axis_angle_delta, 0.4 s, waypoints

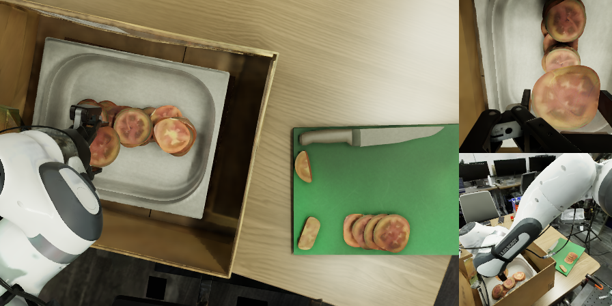R 509 339 201, 2 -14 -99, 100 -2 2, 69. Camera 670 83 1256, -13 4 -99, 15 -99 -6

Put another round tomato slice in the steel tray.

position: 2.1 5.2 -11.1; rotation: 0.84 0.04 -0.54 1.2; gripper: 7.0
